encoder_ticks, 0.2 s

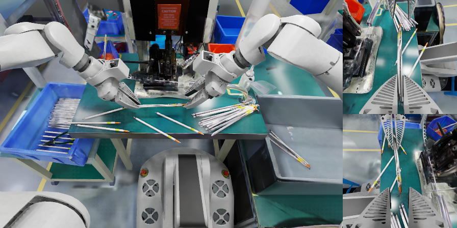R joints -9 -46 -58 -121 35 -74 58, 480 14 126, 12 52 -84, 99 -8 9, 46. L joints -60 65 155 -104 -53 10 -59, 484 213 89, 7 -50 -86, -100 -1 -7, 12. Camera 23 76 660, 59 0 -81, 0 -100 0
1947,1522,1392,667,2450,1211,2711,46,1370,2787,3808,870,1450,2160,1378,12

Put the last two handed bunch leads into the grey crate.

1958,1555,1375,689,2445,1216,2710,47,1389,2787,3771,843,1449,2193,1393,0
